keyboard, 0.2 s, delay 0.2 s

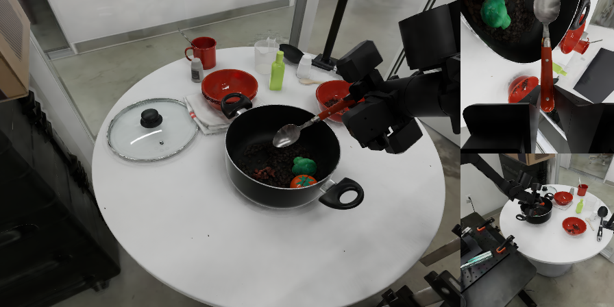R 229 317 397, -21 66 72, -59 -68 44, 13. Camera 519, 0 76 65, 100 0 0

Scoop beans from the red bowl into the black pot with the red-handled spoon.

> d30 r22 s5 k4 e6 j5 x13
